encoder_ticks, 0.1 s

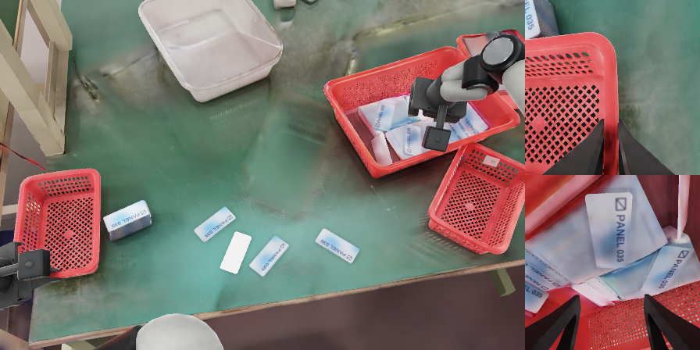R joints -45 36 -29 -59 -84 -57 -37, 566 -327 101, 30 -3 -95, 35 93 8, 51. L joints -4 77 -16 -72 15 -47 -64, 359 432 58, 17 -59 -79, -98 1 -22, 10. Camera 24 112 850, 52 -9 -85, -17 -98 0
1538,2462,1721,1374,1092,1395,1630,51,2000,2927,1861,1230,2218,1511,1320,10

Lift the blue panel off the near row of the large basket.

1552,2443,1730,1389,1048,1398,1668,52,2000,2930,1858,1225,2216,1516,1325,0
